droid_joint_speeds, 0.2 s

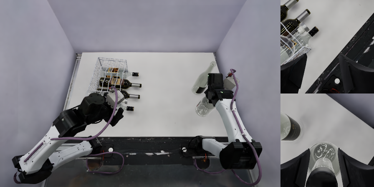R joints -1 64 55 -44 38 39, 266 -395 183, 45 -62 -64, -80 -60 2, 54. L joints -51 42 65 -58 -1 0, 137 151 275, 54 -61 -58, -75 -66 -1, 66. Camera -158 46 961, 49 -1 -87, -1 -100 0

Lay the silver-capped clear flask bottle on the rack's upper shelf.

[0.01, 0.00, 0.00, -0.01, 0.01, 0.01, 0.36, 0.00, 0.00, 0.00, 0.00, 0.00, 0.00, 0.22]
